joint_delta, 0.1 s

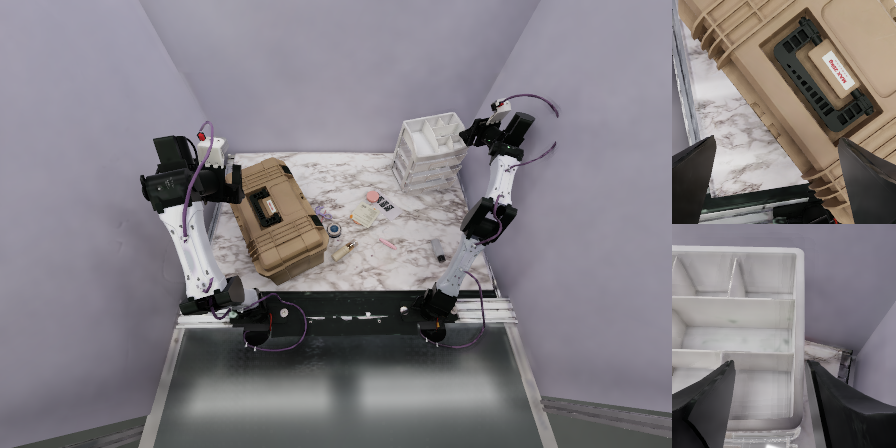R joints -27 133 136 -20 -43 -12, 608 -488 288, 93 29 -21, 30 -96 -1, 49. L joints 17 80 118 -85 19 19, 268 339 371, 70 -12 -71, -17 -99 0, 86. Camera -173 42 953, 49 -2 -87, -2 -100 1

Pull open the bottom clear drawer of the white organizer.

R492500519486503498501 L500500500500500500501
